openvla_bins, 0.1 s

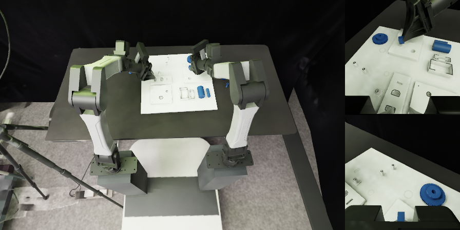R 105 -245 995, -54 -35 77, 78 -56 29, 9. L -102 -196 948, 80 -2 60, 36 82 -46, 25. Camera 830, -1 -46 -89

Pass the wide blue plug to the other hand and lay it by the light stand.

120 134 125 128 121 115 0 134 132 126 130 136 139 87
